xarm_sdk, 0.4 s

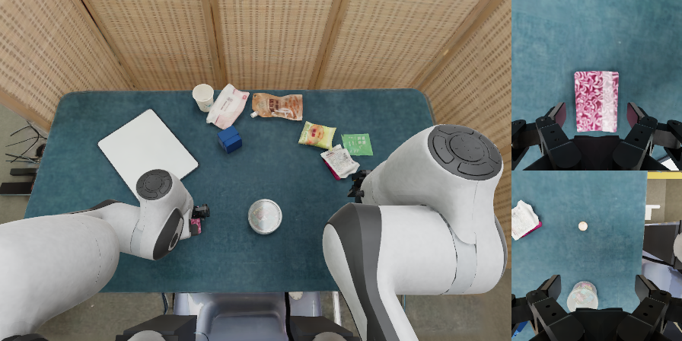R 334 -250 307, 0 -2 -100, -100 0 0, 85. L 376 160 36, -1 0 -100, -17 98 1, 72. Camera 212 -34 882, 36 -1 -93, 1 -100 1
right.set_servo_cartesian([333.6, -250.0, 307.1, -179.8, -1.0, -90.0])
right.set_gripper_position(849)
left.set_servo_cartesian([376.3, 160.0, 36.0, 179.7, -0.6, -170.0])
left.set_gripper_position(721)

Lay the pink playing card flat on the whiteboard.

left.set_servo_cartesian([374.5, 160.1, 25.0, 179.7, -0.6, -170.1])
left.set_gripper_position(720)
